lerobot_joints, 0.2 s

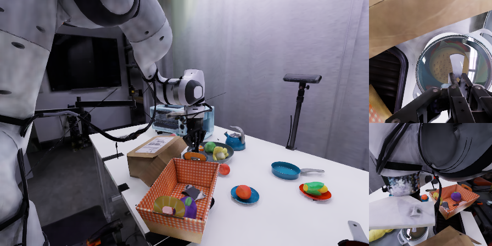R joints -6 23 24 -113 -13 135 106, 585 176 109, 0 0 -100, 99 17 0, 12. Camera 117 -400 446, 56 78 -27, 80 -59 -4
{"j1.pos": -6.4, "j2.pos": 23.0, "j3.pos": 24.3, "j4.pos": -113.4, "j5.pos": -13.1, "j6.pos": 134.5, "j7.pos": 106.3, "grip.pos": 13}

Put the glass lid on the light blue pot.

{"j1.pos": -6.3, "j2.pos": 23.0, "j3.pos": 24.2, "j4.pos": -113.4, "j5.pos": -13.1, "j6.pos": 134.6, "j7.pos": 106.4, "grip.pos": 0}
